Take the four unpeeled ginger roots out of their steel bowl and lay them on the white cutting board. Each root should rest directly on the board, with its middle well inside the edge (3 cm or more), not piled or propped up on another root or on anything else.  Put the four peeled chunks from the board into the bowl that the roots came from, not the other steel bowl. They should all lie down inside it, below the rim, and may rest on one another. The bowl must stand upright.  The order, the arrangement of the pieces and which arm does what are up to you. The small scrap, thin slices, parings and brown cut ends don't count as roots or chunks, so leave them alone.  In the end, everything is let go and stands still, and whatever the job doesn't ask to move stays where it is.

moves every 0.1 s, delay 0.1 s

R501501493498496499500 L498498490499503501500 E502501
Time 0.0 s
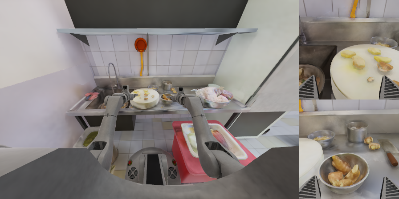C533 R562615438498546589600503501119e553590282 L455609441505542591600498496119e436590283 E500533

R501502486496492497500 L497496480497507502500
R503504476493487495494 L494495467495511503500
R503505469491484494494 L491494459495513504500
R509505466490483493493 L488494455495514505500
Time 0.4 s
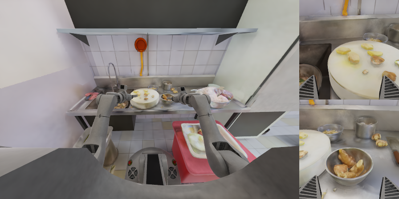C533 R562616429486554583598499518113e565590282 L454606430516546587598500481119e426588279 E500533

R508505466490482493500 L488494453494515505500
R510502468490482493493 L488494453494515505500
R511501468491482493495 L488494453494515505500
R513500468491483492494 L489494453494515505500
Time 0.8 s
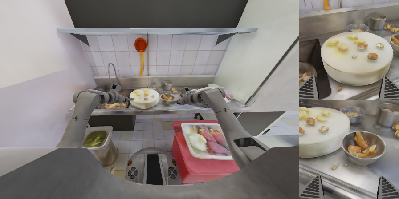C533 R562618415469567568590496544104e586586283 L450602411532554578592503460119e408582271 E500533

R512501468491483492500 L489494454494514506500
R512501469491482493493 L489495453494514506500
R512499470491482493495 L490494453493515505500
R513498471491483493493 L491494453494516505500e465456477
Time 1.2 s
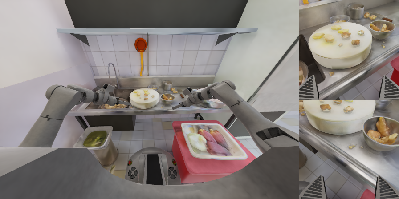C533 R564621400460579547574497567095e604575284 L447599392544562565581504441119e392569263 E500533

R512496472492483493500 L490493455495515505500e469455476
R511495473492482493493 L489496454494515506500
R511495473492482493500e522463509 L490496453493515506500
R511494475493483494494e519465509 L491496453494515505500
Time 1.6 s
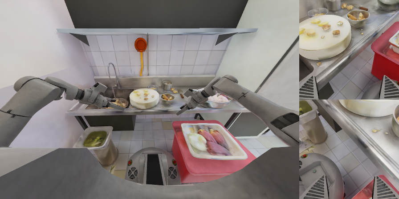C533 R565624384458588523553504585085e613563286 L443594374552570550566504425119e381552254 E500533

R512491476494483494500 L492496453494516504500
R509491477494483494494 L492498454493515504500e490459483
R506494477493484495500 L491497457494514505500e492460484
R504494485495488496500 L494501465495511504500
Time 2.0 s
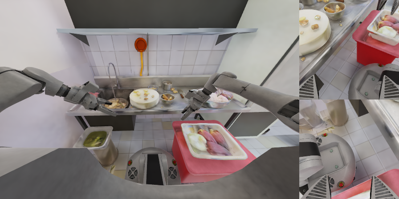C533 R568626370462592500531513594077e618552290 L439590356556576533549502413119e377539248 E500533

R506486498499492497500 L497503474496508502500
R503488503501496499500 L497502488498504502500e499487497
R502491506 L498501497e499489499
R501497503 L500502499
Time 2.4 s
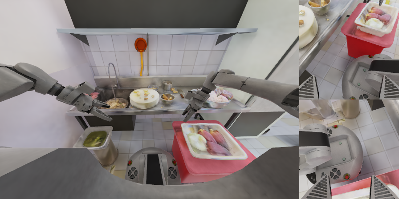C533 R569623369464593496525513596077e619546292 L438591350557578526542500409119e377533245 E500533

R500498502 L500501500
R500498502
R500499502
hold
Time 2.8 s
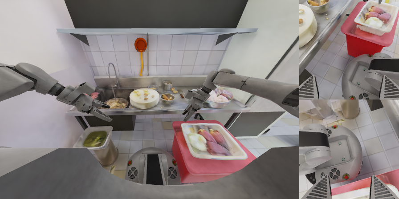C533 R569622370464593497525513596077e620545292 L438591350557578526542500409119e376533246 E500533

B505501500
B510501500
B515501500
B519501500
B521502500
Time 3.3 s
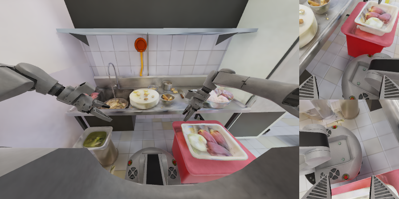C533 R570622371464593497525513596077e620545293 L438591351557578526542500409119e376533247 E500533

B522502500
B522502500
B522502500
B522503500
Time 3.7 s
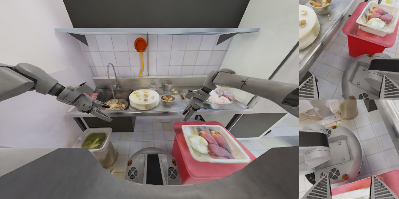C534 R568623372464593496523513596077e620546295 L438592349556578527544500410119e377534244 E500533

B522503500
B522503500
B522503500
B522503500
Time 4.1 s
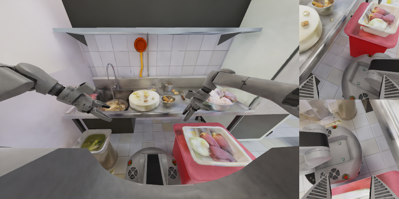C533 R571621373464593496524513596077e622544296 L440590351556578527544500410119e380531246 E500533

B522503500
B522503500
B522503500
B522503500
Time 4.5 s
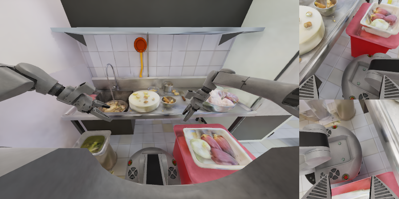C533 R570622372464593496523513596077e622545295 L439591349556578527544500410119e379532244 E500533

B522503500
B522503500
B522503500
B522503500
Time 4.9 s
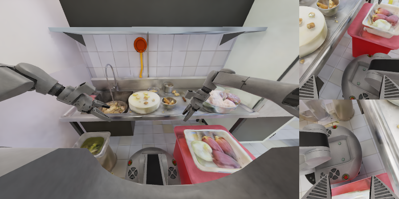C533 R566622373464593497524513596077e616545295 L435591351556578527543500410119e374533246 E500533

B522503500
B522503500
B522503500
B522503500
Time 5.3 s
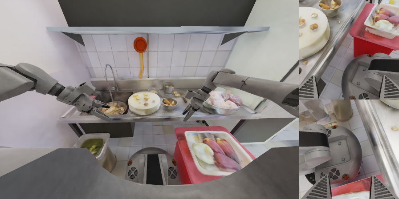C533 R570621372464593496524513596077e621544295 L439589350556578527544500410119e379531245 E500533

B522503500
B522503500
B522503500
B522503500
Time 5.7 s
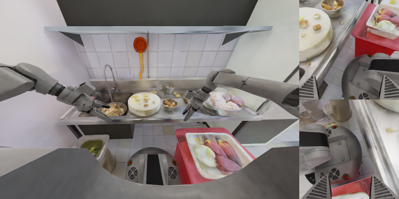C534 R572624373464593497524513596077e623547295 L442592351556578527543500410119e381534247 E500533

B522504500
B522504500
B522504500
B522503500
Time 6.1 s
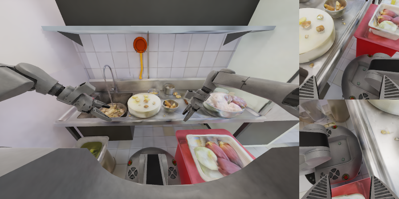C533 R563625369464593497525513596077e613548290 L432594349557578526542500409119e370536245 E500533

B522503500
B522503500
B522503500
B522503500
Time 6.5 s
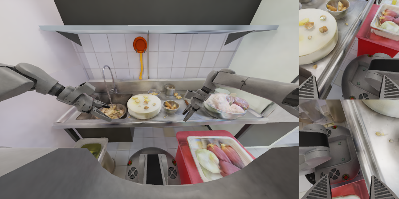C533 R570623369464593497525513596077e620546291 L439592348557578526542500409119e377533244 E500533

B522503500
B522503500
B522503500
B522503500
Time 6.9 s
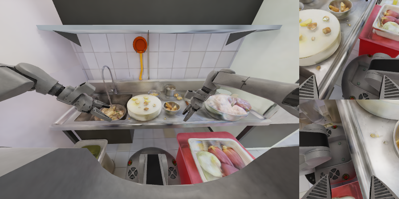C532 R566621371464593497524513596077e617544293 L435590350557578527543500410119e374531245 E500533

B522503500
B522503500
B522503500
B522503500
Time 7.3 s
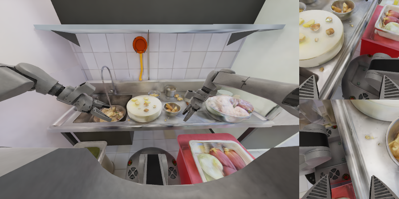C533 R569623373464593496524513596077e620546296 L438592351556578527543500410119e377534246 E500533

B522503500
B522503500
B522503500
B522503500
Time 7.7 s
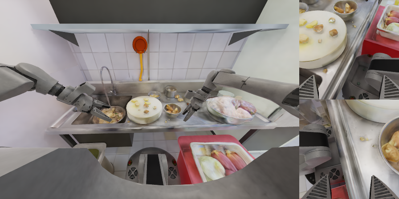C534 R569626371464593497524513596077e620549293 L438595349556578527543500410119e377536245 E500533

B522503500
B522503500
B522503500
B522503500
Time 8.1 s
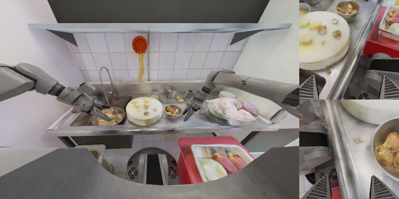C534 R568625372464593496524513596077e619548294 L437594350556578527543500410119e376535245 E500533

B522503500
B522503500
B522503500
B522503500
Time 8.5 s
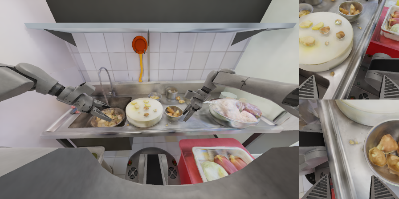C533 R569622375464593496523513596077e620545298 L439591352556578527544500410119e378532247 E500533

B522503500
B522503500
B522504500
B522504500
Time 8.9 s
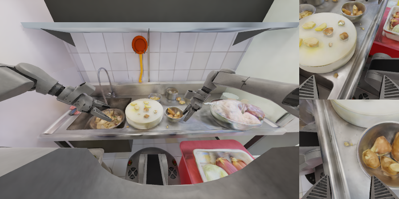C533 R570626374464593496524513596077e621549297 L439595352556578527543500410119e379536247 E500533

B522504500
B522503500
B522503500
B522503500
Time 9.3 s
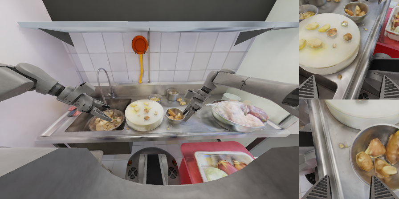C534 R569625371464593496523513596077e620548294 L438594349556578527544500410119e378535244 E500533

B522503500
B522503500
B522503500
B522503501
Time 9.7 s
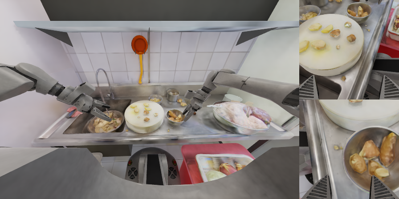C533 R570625372464593496524513596077e622548295 L440593350556578527544500410119e379535245 E500533

B522503500
B522503500
B522503500
B522503500
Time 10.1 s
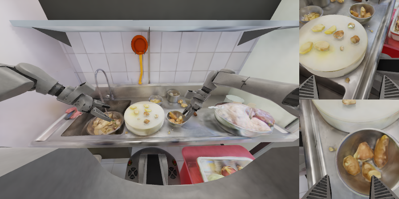C534 R574624370464593497524513596077e624547293 L443593349556578527543500410119e382534244 E500533

B522503500
B522503500
B522503500
B521503500
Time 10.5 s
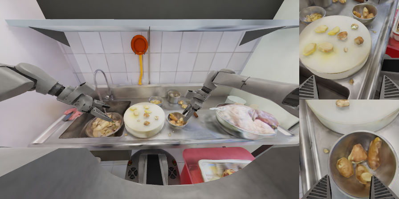C533 R568624371464593497525513596077e618547294 L437593350557578527543500410119e376534246 E500533

B521503500
B521503500
B522503500
B522503500
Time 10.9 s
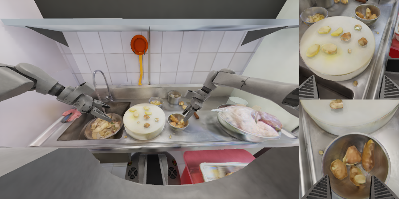C533 R569624373464593496523513596077e620547296 L438592350556578527544500410119e378534245 E500533

B522503500
B522503500
B522503500
B522503500
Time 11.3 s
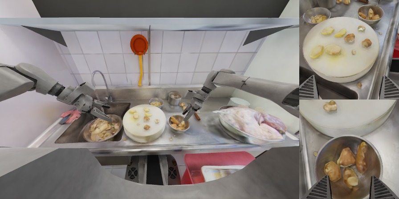C533 R569623371464593497524513596077e619546294 L438592350556578527543500410119e377533245 E500533

B522503500
B522503500
B517503500
B512503500
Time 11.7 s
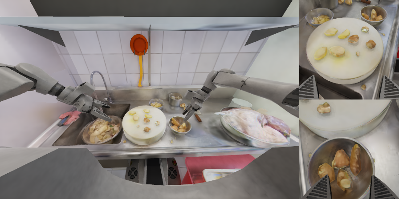C534 R570625369464593496524513596077e621548291 L439593346556578527544500410119e379535241 E500533

B507503500
hold
hold
hold
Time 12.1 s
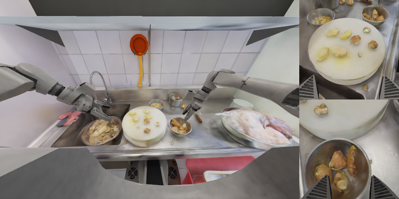C533 R570620369464593496524513596077e621543290 L439588347556578527544500410119e378530242 E500533

hold
R497505500503500502487
R495511500505500505487
R495521497507501507474
R495527496510501509481e517503465
R494530493507501507485e512504472
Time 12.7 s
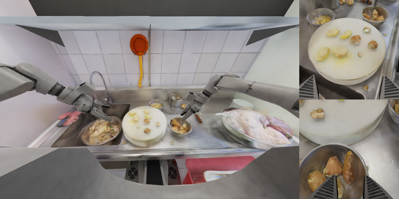C533 R565625371455589508523503597041e624545285 L439588347556578527544500410119e379530242 E500533

R495528495504501504494
R489526498
R488526500
R489522499
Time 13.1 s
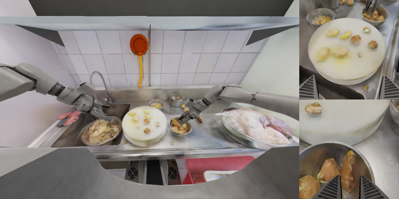C533 R562635371451587512524500597035e626547280 L439588347556578527544500410119e379530242 E500533

R491517499
R494512499
R496510499
R499507498500499500486
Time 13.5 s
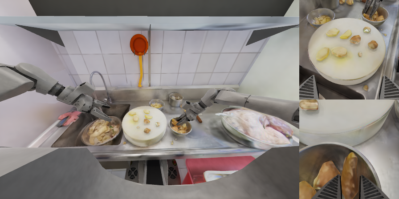C533 R559639371451586512524501597035e624550281 L439588347556578527544500410119e379530242 E500533

R500504498500500500486
R501503497500500499495
R502503497499500499495
R502504497499500499495
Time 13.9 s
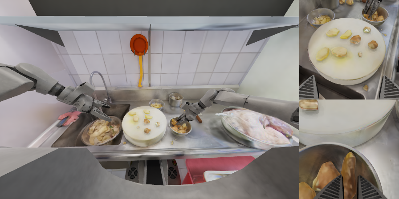C533 R559640371451586512523500597026e624550281 L439588347556578527544500410119e379530242 E500533

R503503497499500500474
R503502497
R502498497
R502494498
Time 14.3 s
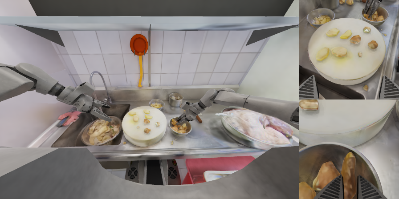C533 R559639371451586512523500597026e624550281 L439588347556578527544500410119e379530242 E500533

R502483498
R502473501500501499477
R501460502501501500482
R500451502501500500482e504489500
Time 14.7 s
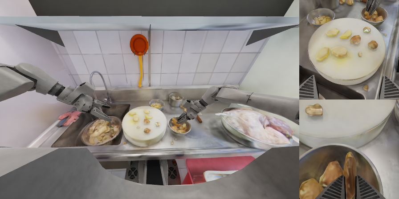C533 R559631370451587511524501597019e625547281 L439588347556578527544500410119e379530242 E500533

R502459502500500500482e502492502
R501478497
R501489499
R500492502
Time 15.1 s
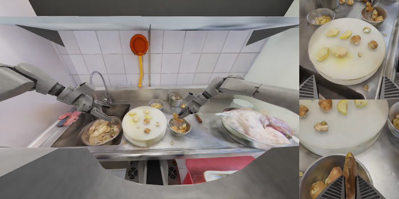C533 R560619370452587511524501597019e626544281 L439588347556578527544500410119e379530242 E500533

R500496501
R500497501
R500497501
R500497500
hold
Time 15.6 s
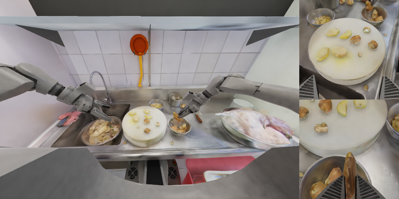C533 R560618371451587511524501597019e626544281 L439588347556578527544500410119e379530242 E500533

hold
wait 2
R494499501504498499490
R488499503507496498490
R480500503511493497490
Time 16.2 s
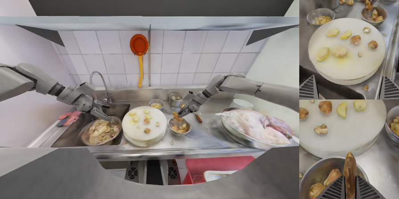C533 R557617371452587514521496598019e627544280 L439588347556578527544500410119e379530242 E500533

R473500504515490496490
R467499504517488495490
R464498504518487495490
R462499503519487496490
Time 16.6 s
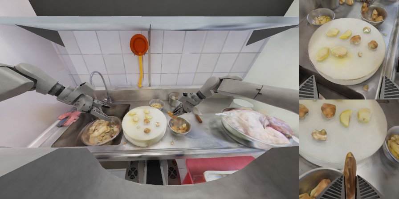C533 R544615376455584531503467594019e627545278 L439588347556578527544500410119e379530242 E500533

R462501501519487496490
R462501500518487495490e495517495
R461500501518486495490e493520497
R460505498517487496490
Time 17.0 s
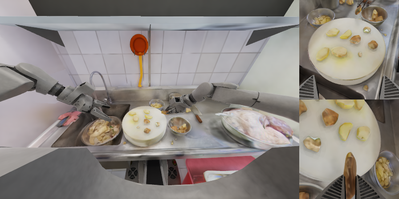C533 R532613379455578544486445582019e626549277 L439588347556578527544500410119e379530242 E500533

R463506497516487496490
R471511497512490498490
R477516498508493499490
R487521497503497499490
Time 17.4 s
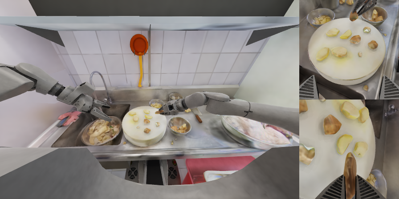C533 R521616380452570552473431568019e624554276 L439588347556578527544500410119e379530242 E500533

R492522496
R496519497
R498517497
R497510497500499501516
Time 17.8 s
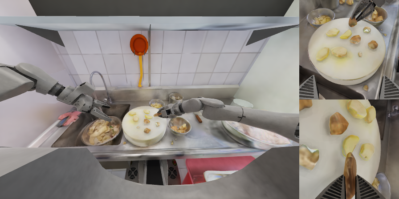C533 R519621380452570553473431567019e623557276 L439588347556578527544500410119e379530242 E500533

R500500500500500500516 B500500500
R500500500500500500514
hold
hold
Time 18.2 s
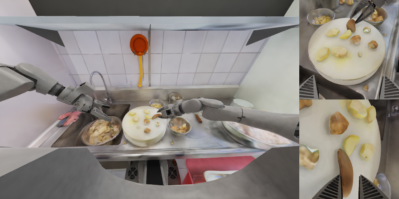C533 R520621380452570553473431567032e623557275 L439588347556578527544500410119e379530242 E500533

hold
hold
R504493495
R509486489
R519484483498500497500
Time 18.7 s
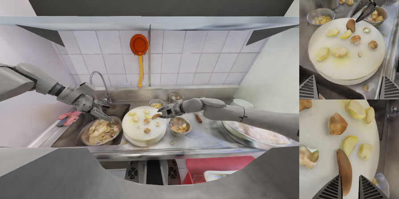C533 R521618379451569553473430566032e624554275 L439588347556578527544500410119e379530242 E500533

R527485480495501494500
R535491485490502488506
R538498490486503483506
R536496495485503482507
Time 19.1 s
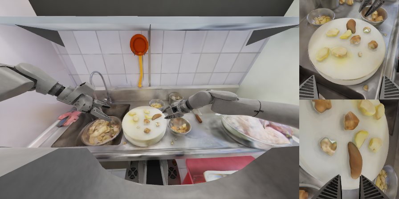C533 R534616371465584542464446576037e626549277 L439588347556578527544500410119e379530242 E500533

R534497495485503482505
R534497496485503482507
R533497496485503483505
R533496496485503483506
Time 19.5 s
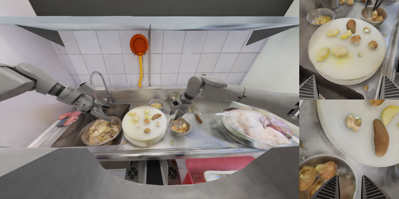C533 R549620364490598519457478588044e620543291 L439588347556578527544500410119e379530242 E500533

R540485505487504481505e485417548
R541479511489504481506e478420545
R540477514491503481500e471428540
R525477519496501487500
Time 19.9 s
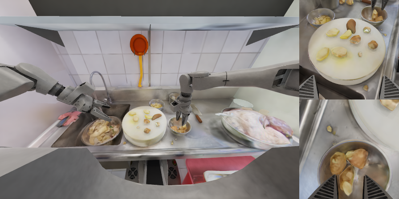C533 R564620360514599497460508591051e614523305 L439588347556578527544500410119e379530242 E500533

R511486513498499492500
R506497501498499496500
R502498501
Re498495501
